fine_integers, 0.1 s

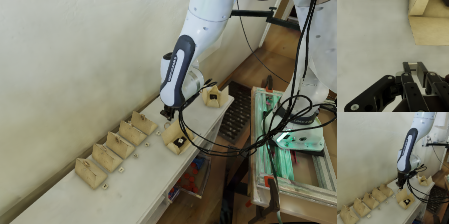R 464 -8 48, 1 1 -100, 37 93 1, 17. Camera 298 571 764, 19 -64 -75, -96 -29 0
46391,-843,4758,5866,30785,173,1709

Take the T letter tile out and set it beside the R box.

47190,-684,3162,5477,30955,60,32
